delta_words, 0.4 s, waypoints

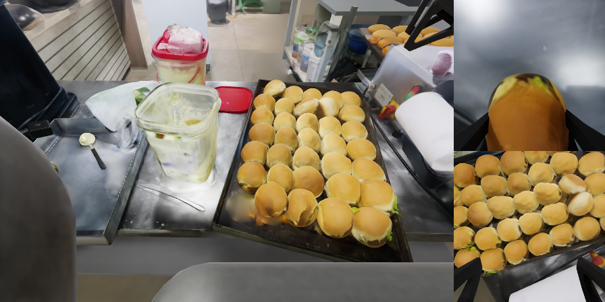R 356 153 458, -36 91 21, 50 0 86, 89. L -489 450 366, 20 97 14, 64 -2 -77, 55. Base. Camera 500, 0 71 70, 100 0 0

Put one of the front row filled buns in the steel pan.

R right 0 tipaway 0 L down 12 tipaway 0 close 3 B500500500
